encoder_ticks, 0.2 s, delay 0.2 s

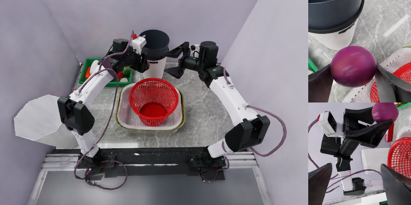R joints 14 88 86 -15 -39 80, 380 -68 391, 55 81 -22, -13 -18 -98, 86. L joints -25 106 104 -26 18 3, 466 47 294, 64 -62 -45, -66 -75 11, 67. Camera -124 7 864, 51 -3 -86, -2 -100 2
2211,3052,3026,1876,1600,2957,86,1769,3257,3233,1751,2255,2080,67

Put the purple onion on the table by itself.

2211,3052,3026,1876,1600,2957,85,1720,3244,3349,1702,2328,2148,27
